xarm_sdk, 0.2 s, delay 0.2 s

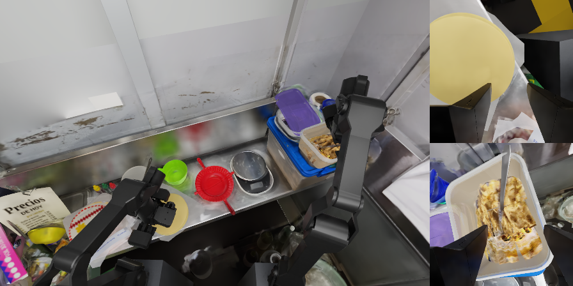R 357 -409 309, 31 -41 -86, -95 -11 -29, 60. L 170 184 86, -3 0 -100, -98 21 3, 38. Camera -44 -46 814, 62 4 -79, 3 -100 -3
right.set_servo_cartesian([356.9, -409.3, 309.2, -161.3, -25.3, -91.4])
right.set_gripper_position(597)
left.set_servo_cartesian([169.8, 184.0, 86.1, 178.2, -0.5, -102.2])
left.set_gripper_position(376)

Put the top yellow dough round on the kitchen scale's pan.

right.set_servo_cartesian([356.9, -409.3, 309.1, -161.4, -25.3, -91.4])
left.set_servo_cartesian([166.8, 179.5, 42.4, 178.3, -0.3, -102.4])
left.set_gripper_position(388)
